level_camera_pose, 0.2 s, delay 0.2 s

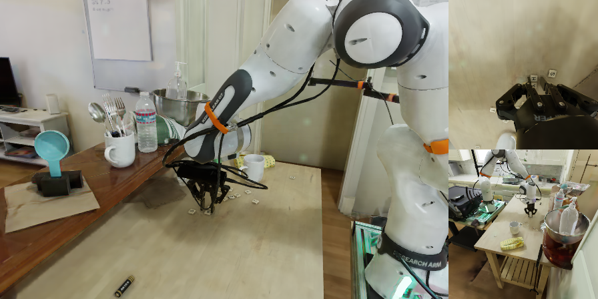R -34 497 742, -1 100 1, -95 -1 30, 31. Camera 517, 1 37 93, 100 -4 0
R492624436499600501405499530031

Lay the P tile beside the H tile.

R509619452500600500400500499031
